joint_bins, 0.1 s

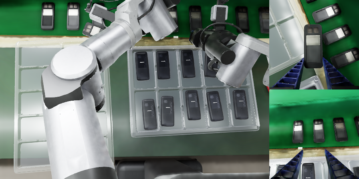R joints -50 -33 58 -95 -14 69 -16, 492 -81 94, 66 5 -75, 0 -100 -7, 56. L joints -68 31 -65 -61 44 88 -29, 480 237 80, 18 46 -87, 93 -36 0, 47. Camera 144 196 862, 18 -6 -98, -1 -100 6

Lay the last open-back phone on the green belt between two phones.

132 121 127 119 127 129 128 138 127 127 125 124 125 125 133 87
